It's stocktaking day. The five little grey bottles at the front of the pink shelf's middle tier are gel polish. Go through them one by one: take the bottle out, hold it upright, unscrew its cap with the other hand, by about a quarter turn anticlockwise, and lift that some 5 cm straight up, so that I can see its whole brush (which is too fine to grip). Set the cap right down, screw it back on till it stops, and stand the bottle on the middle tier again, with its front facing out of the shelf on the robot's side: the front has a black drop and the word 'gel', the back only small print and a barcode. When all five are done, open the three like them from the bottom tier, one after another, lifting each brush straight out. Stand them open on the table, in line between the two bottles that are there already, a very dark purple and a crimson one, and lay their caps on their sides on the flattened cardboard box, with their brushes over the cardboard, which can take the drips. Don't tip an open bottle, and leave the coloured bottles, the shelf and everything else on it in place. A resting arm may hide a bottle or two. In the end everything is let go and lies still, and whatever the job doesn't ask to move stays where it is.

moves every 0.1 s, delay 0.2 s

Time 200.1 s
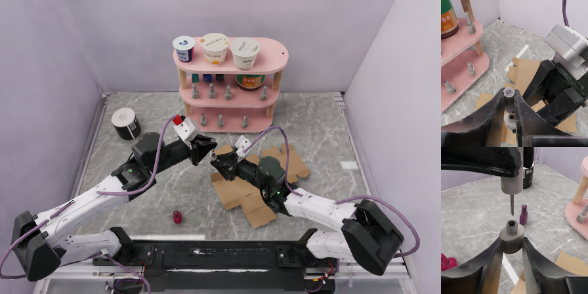C557 R495686363415496553553498585025 L497664364585503552552500415013

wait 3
L501504500
L501508499
L500517499
L500527499
L499535500
L499534500
L500524500
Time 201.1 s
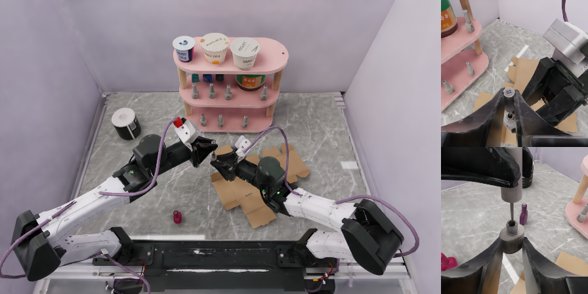C557 R495687363415497553553498585025 L497667363586503552552500414013

L500519501
L500516501
L500516501
L501515501
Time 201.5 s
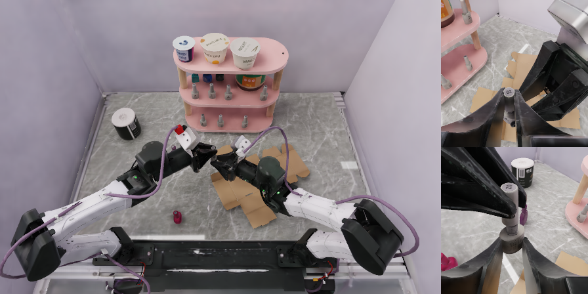C557 R495687363415497553553498585025 L497672363586503552552500414013

L501515501
L500515501
L500516501
L500517501
